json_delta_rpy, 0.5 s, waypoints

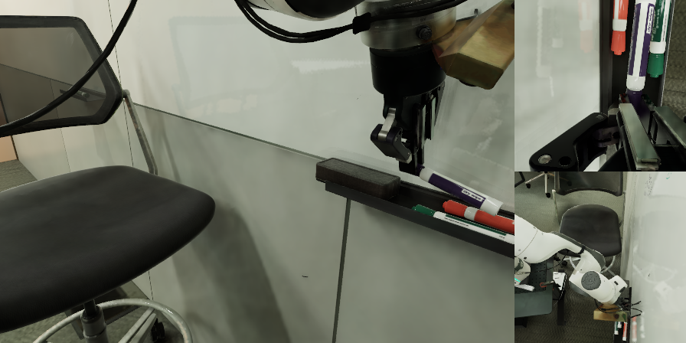R 618 -293 181, 39 -8 -92, -90 19 -40, 16. Camera 155 -373 336, 76 54 -37, 58 -82 -1

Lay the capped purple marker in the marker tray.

{"arm": {"position": {"x": 5.4, "y": -1.7, "z": -1.8}, "rotation": {"roll": -0.3, "pitch": -0.9, "yaw": 0.0}, "grip": 0.00}}
